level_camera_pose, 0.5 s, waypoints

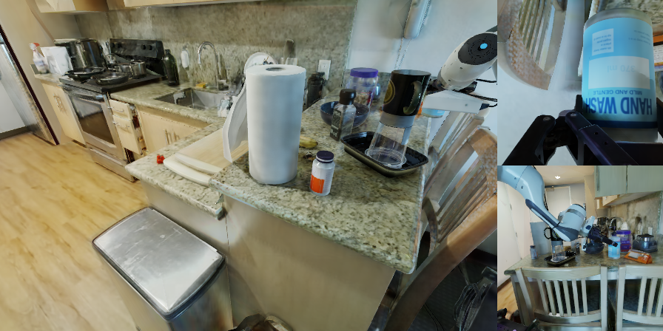R 674 243 859, 44 50 75, -86 0 50, 66. Camera 383, -1 53 85, 100 2 0
R669561465544550575414500550066

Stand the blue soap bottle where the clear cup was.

R652554421544550575414500551027
